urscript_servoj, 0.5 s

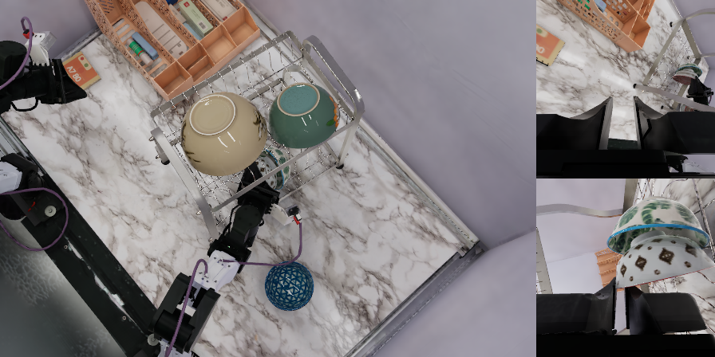R joints 20 109 49 46 -10 91, 457 -72 144, 84 48 -24, -24 -6 -97, 9. L joints 20 52 59 -50 19 -29, 250 324 241, 75 -5 -65, 42 -73 54, 35. Camera 222 -401 1592, 16 19 -97, 75 -66 0
servoj([0.3412, 1.8947, 0.8548, 0.8102, -0.1767, 1.5889]) # right
rq_move(228) # right
servoj([0.3538, 0.9091, 1.0232, -0.8660, 0.3266, -0.5086]) # left
rq_move(150) # left

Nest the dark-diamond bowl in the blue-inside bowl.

servoj([0.3554, 1.9443, 0.7745, 1.1015, -0.1591, 1.4732]) # right
rq_move(255) # right
rq_move(148) # left
